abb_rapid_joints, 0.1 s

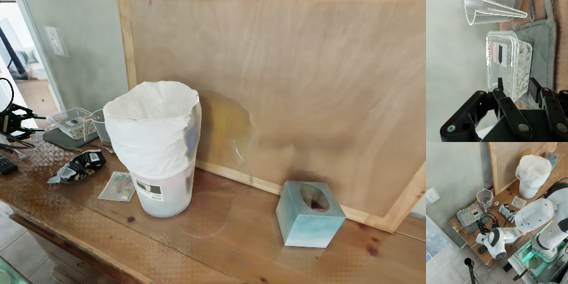R joints 4 1 53 -148 -97 125 54, 414 316 103, 89 -14 -43, -43 4 -90, 44. Camera 75 -559 525, 75 34 -56, 44 -90 5
MoveAbsJ [3.6,0.9,52.7,-148.1,-97.1,125.0,53.7], vmax, fine, tool0;
g_MoveTo 44.3;

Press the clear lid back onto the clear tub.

Stop;
